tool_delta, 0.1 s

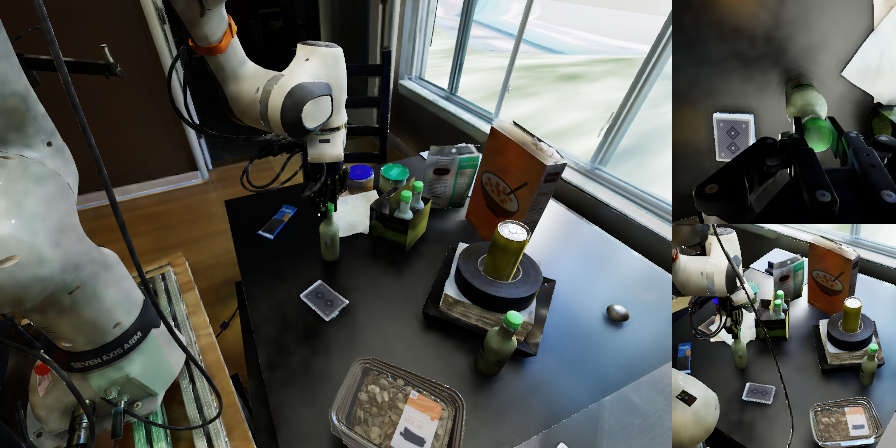R -28 471 599, 0 100 0, 66 0 75, 26. Camera 627, -1 65 76, 100 2 0

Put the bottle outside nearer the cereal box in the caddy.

R501513429500500499475
